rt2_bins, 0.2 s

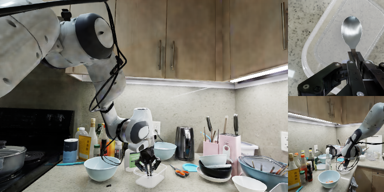R 701 -44 44, 28 -4 -96, 36 -92 15, 9. Camera -26 -294 378, 92 38 8, 37 -93 4

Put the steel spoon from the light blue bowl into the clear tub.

0 128 128 128 128 128 128 255
